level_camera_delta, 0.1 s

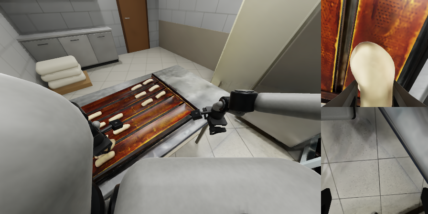R 250 446 297, 2 100 3, 1 -3 100, 89. L -243 453 183, 0 100 4, 76 3 -65, 33. Base. Camera 568, 0 72 69, 100 0 0

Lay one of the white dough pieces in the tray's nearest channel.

R500500500500500500500 L525501515499509499499 B500500500
